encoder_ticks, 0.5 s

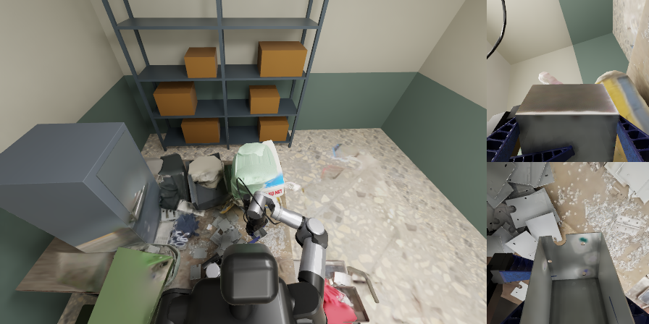R joints -81 -43 53 -95 -83 104 -54, 371 -107 217, 0 0 -100, 53 -85 0, 65. L joints 8 6 -26 -111 84 32 -79, 335 -103 205, 52 -85 -1, 23 16 -96, 90. Camera -60 0 1253, 69 -4 -72, -5 -100 1
1130,1556,2648,965,1105,3232,1431,65,2137,2114,1750,780,3005,2410,1152,90

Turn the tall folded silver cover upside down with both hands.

1129,1556,2647,965,1105,3232,1431,63,2151,2114,1733,773,3001,2393,1001,75
